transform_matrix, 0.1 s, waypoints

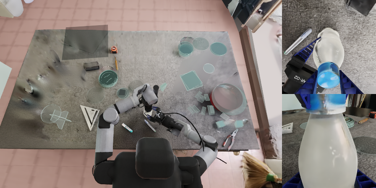R 431 -24 100, 53 84 -11, 84 -53 1, 66. L 427 -26 197, 0 0 -100, 100 6 0, 35. Camera 77 31 1325, 38 0 -93, 1 -100 0
right matrix: 0.052 0.845 0.532 0.431 0.096 -0.535 0.840 -0.024 0.994 0.007 -0.109 0.100; gripper: 0.066
left matrix: -0.065 0.998 0.003 0.427 0.998 0.065 0.004 -0.026 0.004 0.003 -1.000 0.197; gripper: 0.035

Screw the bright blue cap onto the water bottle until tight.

right matrix: 0.059 0.838 0.542 0.430 0.094 -0.546 0.833 -0.024 0.994 0.002 -0.111 0.099; gripper: 0.026
left matrix: 0.491 0.871 0.000 0.426 0.871 -0.491 0.005 -0.026 0.004 -0.003 -1.000 0.190; gripper: 0.000
